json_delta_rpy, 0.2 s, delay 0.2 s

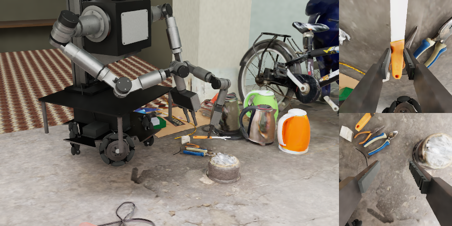R 441 72 235, 15 31 -94, 91 -41 1, 46. L 438 300 79, -25 -7 -97, 36 -93 -2, 20. Base. Camera 1186 -1516 919, -45 82 -34, 88 48 0

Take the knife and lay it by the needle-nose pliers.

{"left": {"position": {"x": -3.0, "y": 10.4, "z": -6.1}, "rotation": {"roll": -0.5, "pitch": 0.5, "yaw": -2.8}, "grip": 0.00}}
